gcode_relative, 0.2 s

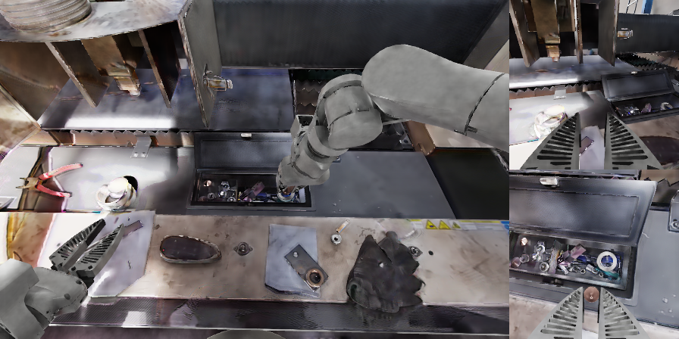R 618 -109 66, 21 14 -97, 13 -98 -11, 23. L 478 285 121, 92 -21 -34, -22 -98 0, 39. Camera 279 -31 616, 59 1 -81, 2 -100 0

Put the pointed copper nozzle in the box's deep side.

T1 G91 G1 X26.1 Y29.0 Z-11.5 A2.7 B-3.2 C-3.5 S17.3
T2 G91 G1 X0.0 Y0.0 Z0.0 A0.0 B0.0 C0.0 S39.5
